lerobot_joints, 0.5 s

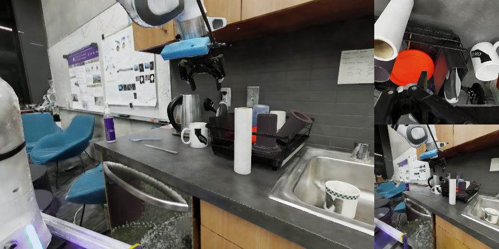R joints -23 -21 -19 -139 11 141 -39, 412 -333 388, 43 -8 -90, 19 98 0, 89. Camera -178 -491 394, 91 36 -19, 36 -93 -3
{"j1.pos": -23.5, "j2.pos": -21.4, "j3.pos": -18.9, "j4.pos": -138.5, "j5.pos": 11.4, "j6.pos": 141.0, "j7.pos": -39.4, "grip.pos": 100}

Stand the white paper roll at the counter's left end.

{"j1.pos": -29.7, "j2.pos": -10.3, "j3.pos": -18.7, "j4.pos": -125.4, "j5.pos": 5.6, "j6.pos": 133.3, "j7.pos": -25.3, "grip.pos": 100}
